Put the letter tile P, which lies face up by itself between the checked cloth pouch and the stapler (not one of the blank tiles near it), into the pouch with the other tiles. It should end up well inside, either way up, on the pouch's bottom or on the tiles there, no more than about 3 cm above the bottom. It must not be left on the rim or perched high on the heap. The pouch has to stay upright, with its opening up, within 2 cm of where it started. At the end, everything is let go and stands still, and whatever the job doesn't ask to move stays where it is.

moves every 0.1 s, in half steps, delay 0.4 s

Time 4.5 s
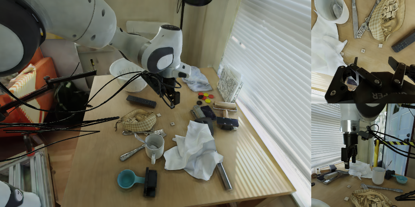C544 R515636392500600500448500585088e435520319

R531558496501514499484
R536574498501516501474
R537582499501518501480
R532568503503516500483
R529572506503518500486
R524570506503518500492
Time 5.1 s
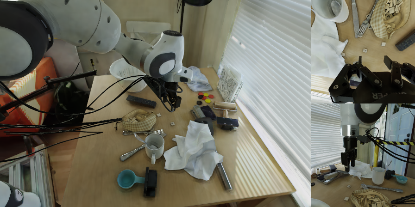C544 R519642391501600500452501588066e437522321

R521566505503518500492
R514548506504512502500
R509540508504512502500
R505534509504510502500
R504530507504510502500
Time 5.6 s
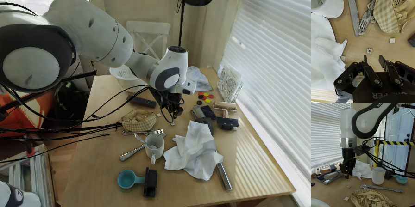C544 R524655390501600499461501592040e442531324

R501528507504510502500
R500526506504508502500
R500522506504508502500
R500520506503508503500
R500520506503508503500
